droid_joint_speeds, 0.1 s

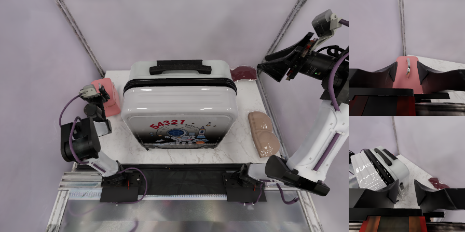R joints -26 80 121 -60 -73 -16, 276 -257 516, 66 75 -9, 75 -66 -2, 48. L joints 20 96 32 78 2 0, 428 453 214, 92 30 23, 31 -95 0, 59. Camera -113 13 856, 50 3 -87, 1 -100 -3

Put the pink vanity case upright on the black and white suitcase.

[0.00, 0.00, 0.00, 0.00, 0.00, 0.00, 0.43, -0.01, 0.10, 0.05, 0.04, -0.01, 0.00, 0.29]
